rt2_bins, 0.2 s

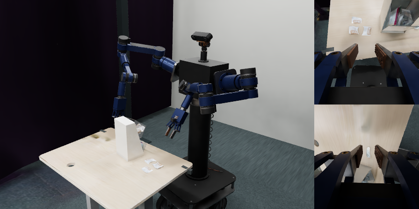R 491 -283 138, 21 1 -98, -95 -22 -20, 27. L 314 73 130, 62 3 -79, 4 -100 0, 38. Base. Camera 1346 1294 923, -57 -75 -34, -79 61 0

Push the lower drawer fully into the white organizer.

1 128 128 128 128 128 128 159 128 128 128 128 128 128 120 128 128 128
